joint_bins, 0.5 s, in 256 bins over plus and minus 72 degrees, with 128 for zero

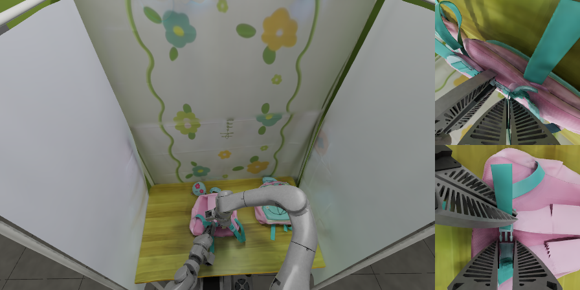R joints 42 -26 -121 -117 73 -61 16, 440 -70 73, 13 -1 -99, 99 9 13, 28. L joints 102 24 30 -138 129 -8 -34, 436 -12 85, 87 -34 -36, 2 75 -66, 3. Camera -46 -18 1259, 68 -2 -73, -2 -100 1

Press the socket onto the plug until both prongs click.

131 130 125 129 131 131 127 0 127 127 130 129 129 128 127 0
